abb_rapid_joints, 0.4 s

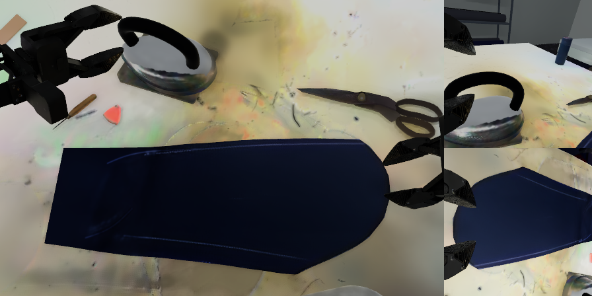R joints -12 -50 13 -123 -2 37 81, 378 -172 75, 2 64 -77, 100 -2 0, 51. L joints -95 69 -108 -74 5 -37 -15, 610 293 194, 61 -64 -47, -45 20 -87, 59. Camera 157 -3 849, 34 14 -93, 4 -99 -14
T_ROB_R: MoveAbsJ [-12.2,-50.1,12.7,-122.5,-2.5,37.5,81.3], vmax, fine, tool0;
T_ROB_R: g_MoveTo 51.1;
T_ROB_L: MoveAbsJ [-95.3,69.1,-108.1,-73.9,4.8,-36.7,-15.1], vmax, fine, tool0;
T_ROB_L: g_MoveTo 59.5;

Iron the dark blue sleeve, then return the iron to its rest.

T_ROB_R: g_MoveTo 50.0;
T_ROB_L: MoveAbsJ [-95.2,69.0,-108.2,-73.6,5.1,-36.6,-15.5], vmax, fine, tool0;
T_ROB_L: g_MoveTo 59.7;
